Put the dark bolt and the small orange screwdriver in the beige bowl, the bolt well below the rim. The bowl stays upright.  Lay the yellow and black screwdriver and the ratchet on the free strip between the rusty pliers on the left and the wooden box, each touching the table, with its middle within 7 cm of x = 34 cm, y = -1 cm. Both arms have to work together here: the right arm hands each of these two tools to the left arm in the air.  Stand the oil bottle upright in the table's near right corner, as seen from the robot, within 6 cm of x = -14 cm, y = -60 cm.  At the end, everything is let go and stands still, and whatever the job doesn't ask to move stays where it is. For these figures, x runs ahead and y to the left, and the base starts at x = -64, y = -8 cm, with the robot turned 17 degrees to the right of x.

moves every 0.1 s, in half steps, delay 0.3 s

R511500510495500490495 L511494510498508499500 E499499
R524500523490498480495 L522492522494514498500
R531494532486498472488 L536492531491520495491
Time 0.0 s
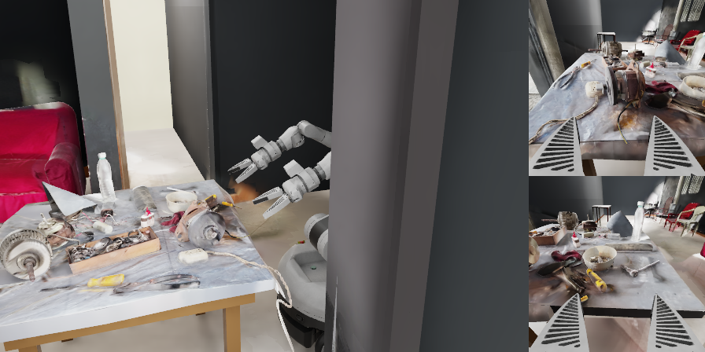C520 R462683746418548469465500594119e611656790 L494677642415544472469501595119e646655680 E500530

R536494538485498470491 L544492538492526493491
R536492536484498467488 L548490538489526494490
R538494536484496467493 L548490538489526494495
R536496542486498468488 L550490540490528492492
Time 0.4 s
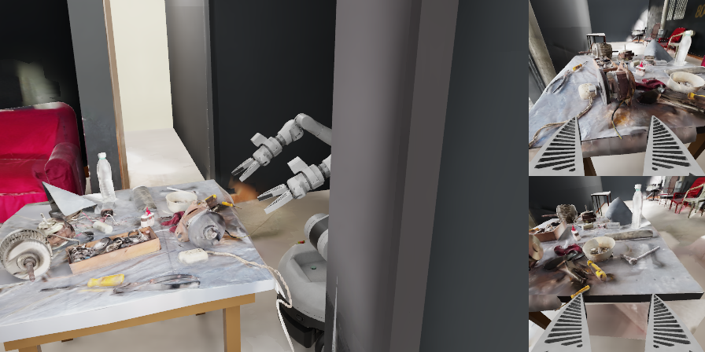C520 R469685752428560464465515593105e605654792 L499674649412544482483505598110e652655674 E500530

R543508567486500459492e426462663 L550488538489528494494
R553512581484500452488e428448663 L548490538489528494491
R558510591482502447492e430436656 L548492540487528494494
R555506599493518453490e452454604 L548488538487528494492
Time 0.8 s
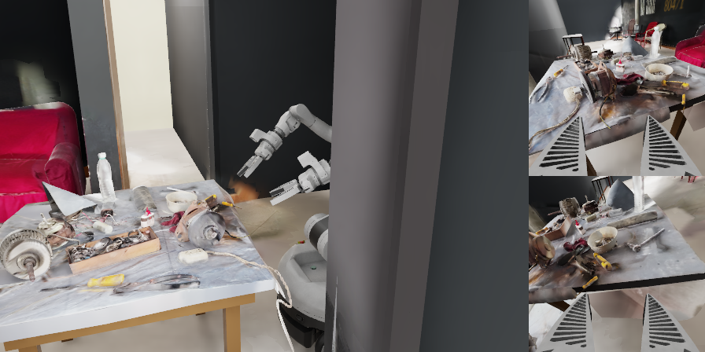C520 R474684753438565456466528590091e598651800 L507671656411546495500512599100e659653665 E500530

R547502603505532460494e479472581 L548488540489528494495
R548506590513540467491e497456653 L548488538489526494492
R548512584519546468494e496412706 L546484539489526494494
R547526596525552469490e481360717 L546484539489528494491
